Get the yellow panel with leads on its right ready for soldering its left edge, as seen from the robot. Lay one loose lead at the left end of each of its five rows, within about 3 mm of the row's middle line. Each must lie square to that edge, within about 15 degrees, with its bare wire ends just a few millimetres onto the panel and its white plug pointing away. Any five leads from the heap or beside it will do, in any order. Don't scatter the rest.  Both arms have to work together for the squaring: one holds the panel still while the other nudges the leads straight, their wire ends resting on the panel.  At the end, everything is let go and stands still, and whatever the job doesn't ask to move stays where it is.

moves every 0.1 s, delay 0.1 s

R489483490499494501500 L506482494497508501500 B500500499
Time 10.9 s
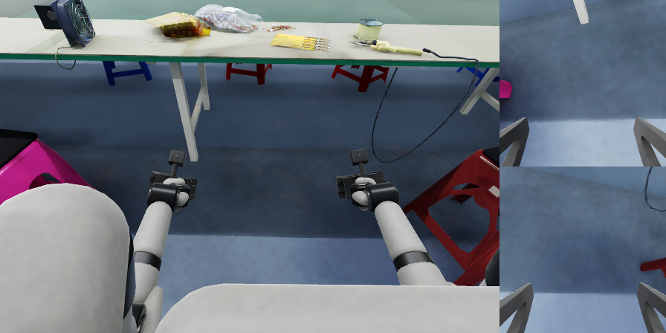C546 R591655389516564575597476500089e579603270 L443657387484566574597524500089e454602270

R477467478498488502500 L513462489494515503500
R471457474498485503500 L515452488493519504500
R472464470496485503500 L514453488493519504500
R471466468496484503500 L514454487493519504500
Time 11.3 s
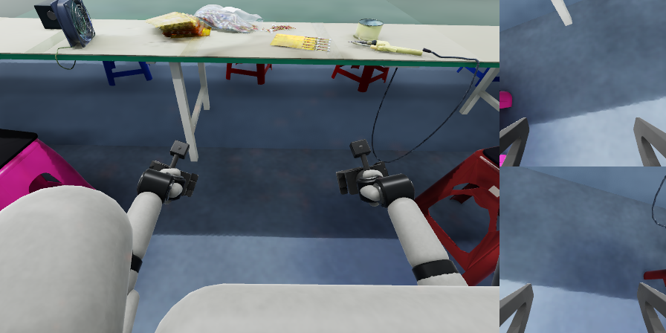C546 R582638381502566575596478517089e587602263 L448642382497572569593527476089e444598267

R471463469496484502500 L514452487493519504500
R473462470496485502500 L515452487492519503500
R475461472497486502500 L514452487492519504500
R473461472497485503500 L515451487493519504500
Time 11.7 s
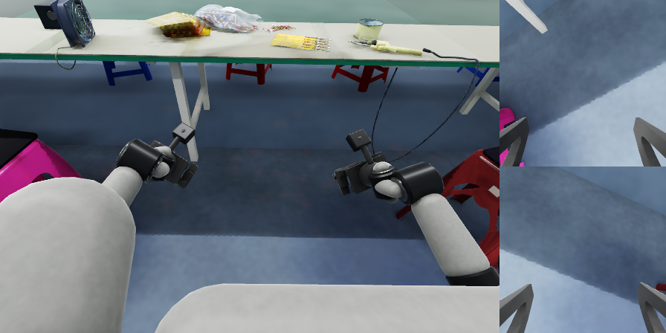C546 R571621370484569571591482538089e598596258 L454624377511579560582526449089e429585268

R472461471497485503500 L515451486493519504500
R473460471497485502500 L514452485493518504500
R477458473497485500500 L514452485493518505500
R480452475498485499500e565329527 L514452486493518505500
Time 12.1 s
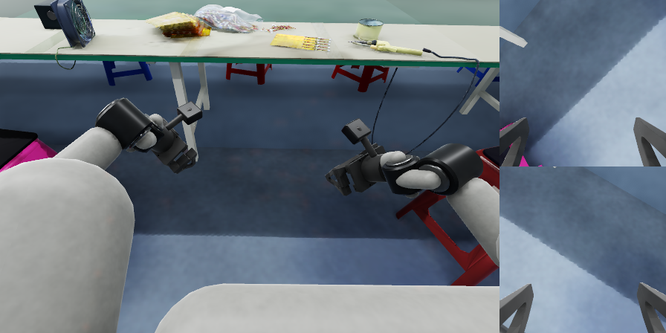C546 R559607360466570563582489556089e612575260 L461606371521586547565524427089e419566273

R478451470497485499500e535327519 L514450486493519504500
R487446469497487498500e509352503 L514448487494519504500e491436506
R489437474500488498500e494387488 L515448486493519504500e496439505
R480435475501485500500e488421480 L513448487494518504500
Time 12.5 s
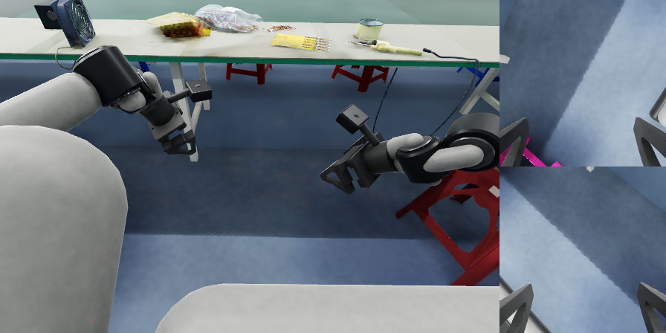C546 R549592348454573551569493572089e623531263 L469588364529591529541515410089e415544276

R474439475500484502500e488445479 L511448489495518504500
R473444478500485502500 L513450488494518504500
R472451476499485502500 L512450488494518504500
R471455472498484502500 L514449488494518504500
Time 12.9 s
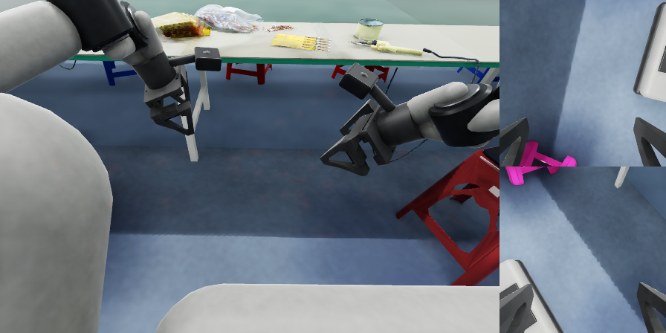C546 R539571338443572539553496585089e619511256 L473569359529595512516508402089e416529277

R470454472499484503500 L516450487494518504500e512465505
R476464477498488502500 L514460490495515503500e512468503
R481474481498490501500 L510465493497511502500
R488487489499494501500 L506480495499506501500
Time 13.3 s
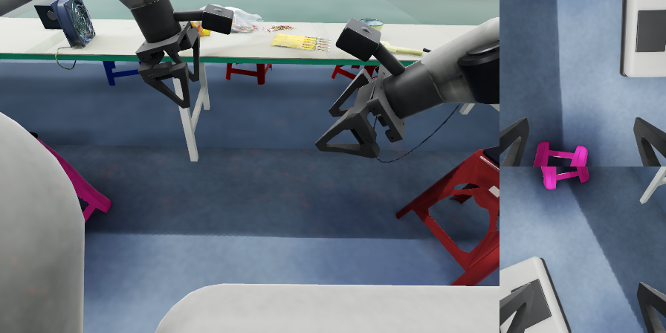C546 R531556330436571528539499592089e616505252 L477553355526597500495501400089e420519279

R493495494499497501500 L504495497
R495500496 L501500498
R496500497 L501500498
R497500497 L501500498
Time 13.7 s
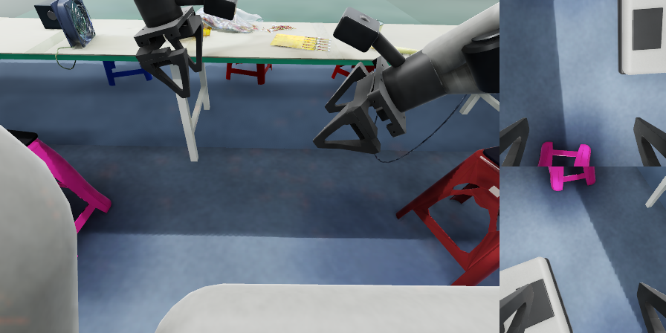C546 R530555329435571527537499593089e616504252 L478552354525597499494501400089e420518279

R497500497 L501499499
R498500498
R498500499
hold
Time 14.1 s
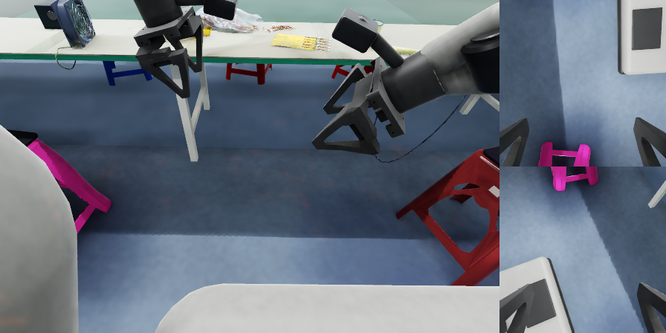C546 R529555328434571525536500593089e616504252 L478552354525597499493501400089e420518279

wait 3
B505498500
B509497500
B514496500
B517495500
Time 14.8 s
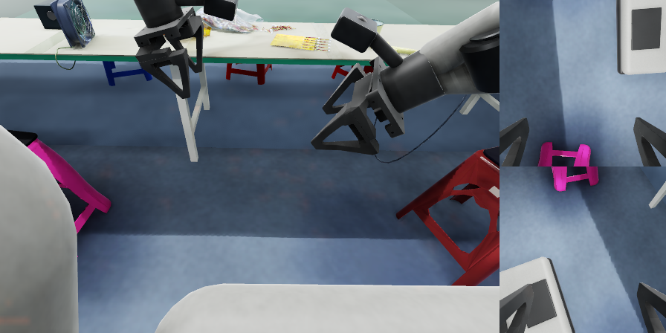C546 R530555325434571526537500593089e617504249 L479552351525597499493500400089e421517276

B518494500
B519494500
B519494500
B519494500
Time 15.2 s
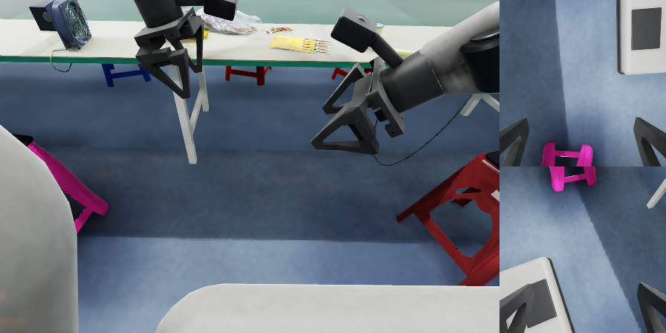C546 R527555322434571526537500593089e614504245 L476552348525597499493500400089e418518273

B518494500
B518494500
B518494500
B518494500
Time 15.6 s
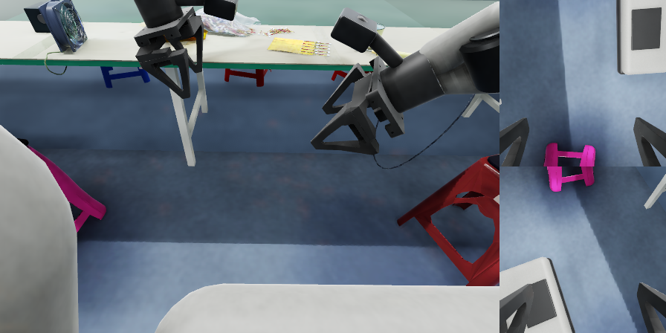C546 R528558325434571526537500593089e615507248 L477555351525597499492500400089e419521276

B519494500
B519494500
B519494500
B519494500
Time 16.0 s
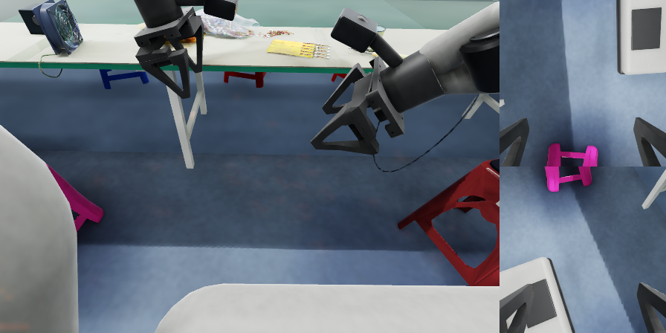C545 R527553322434571525536500593089e614502246 L476550347525597499493500400089e418515273

B518494500
B518494500
B518494500
B518494500
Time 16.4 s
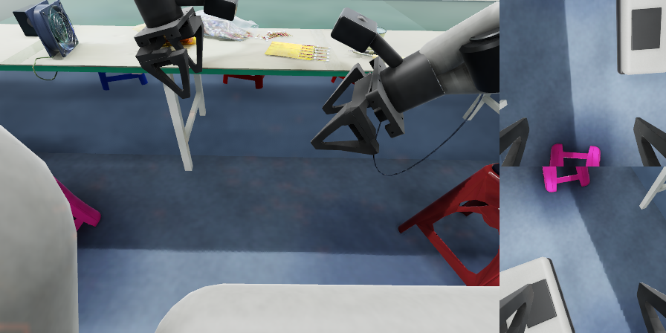C546 R528558326435571526537500593089e615507249 L477555352525597498492500400089e419521278

B519494500
B519494500
B519494500
B519493500
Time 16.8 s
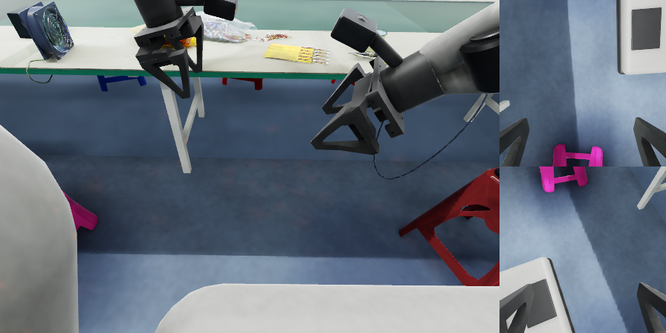C545 R527556326434571525535500594089e615505251 L476553352525597499494500400089e419518276

B518493500
B518494500
B518494500
B519494500
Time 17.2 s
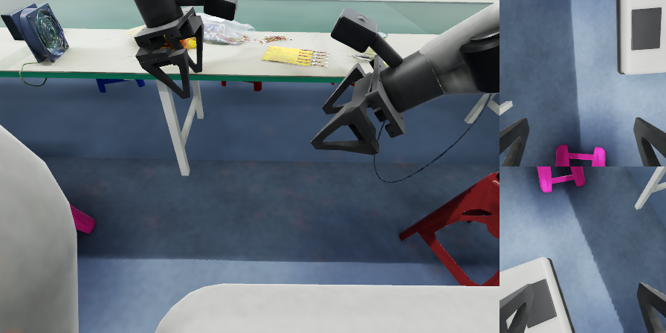C545 R524551327434571526537500593089e611501251 L474548353525597499492500400089e416514279

B519494500
B519494500
B519494500
B518494500
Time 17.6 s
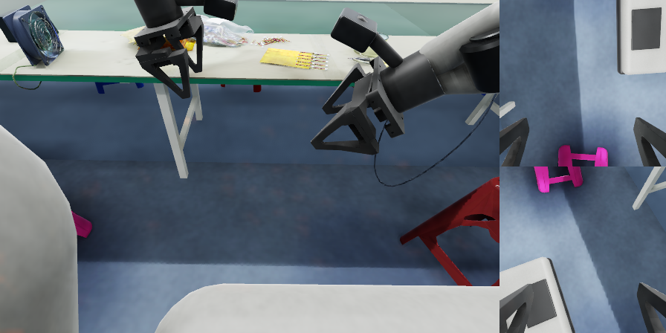C546 R529556325435571526538500593089e615505248 L478553352525597498492500400089e419518278

B518494500
B518494500
B519494500
B519494500
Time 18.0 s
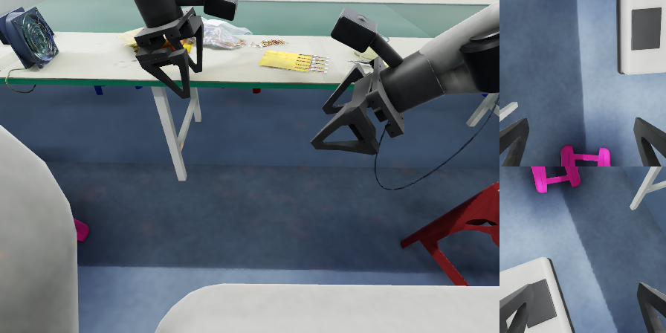C546 R529553327435571526537500593089e616503250 L479550353525597498492500400089e420516279

B519494500
B519494500
B518494500
B518494500
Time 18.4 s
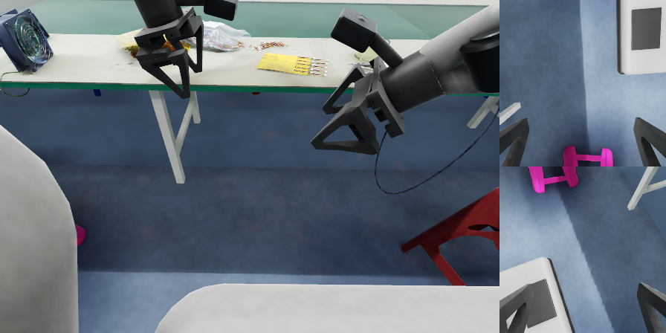C546 R524553323434571525536500593089e611502247 L473550349525597499493500400089e416515274

B518494500
B518494500
B519494500
B519494500
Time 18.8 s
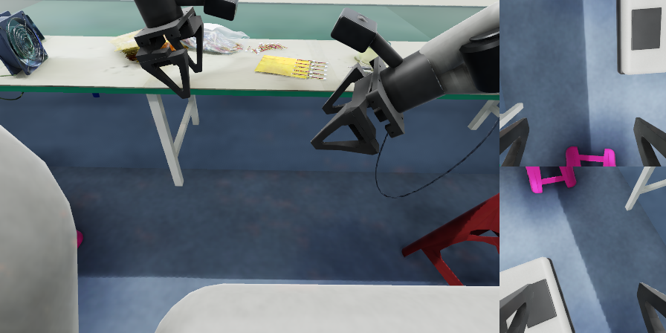C546 R527555329434571525535500594089e615504254 L476552355525597499494500400089e419518280

B519494500
B519493500
B518493500
B518494500
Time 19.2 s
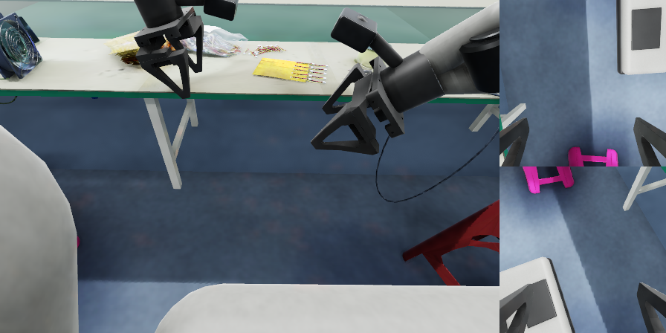C546 R526553326434571525536500593089e613503250 L475550352525597499493500400089e418516278

B518494500
B519494500
B519494500
B519494500
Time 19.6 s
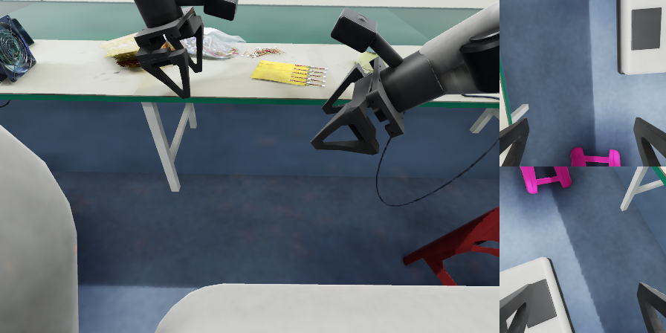C546 R529555324435571526537500593089e615505247 L478552351525597498492500400089e420518277

B519494500
B518494500
B518494500
B518494500
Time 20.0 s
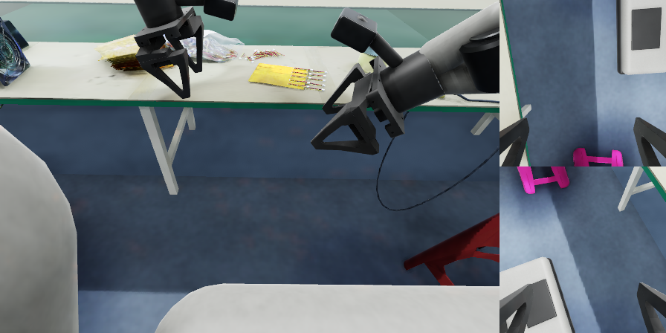C546 R529555326434571526537500593089e616505250 L478552352525597499493500400089e420518278

B518494500
B519494500
B519494500
B519494500
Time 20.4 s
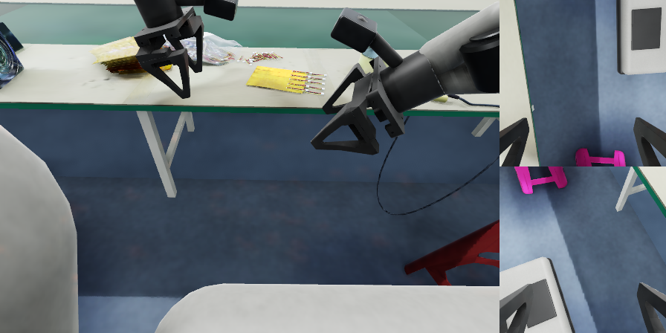C545 R530554329435571526537500593089e616503252 L479551355525597498492500400089e421516281

B519494500
B519494500
B518494500
B518494500
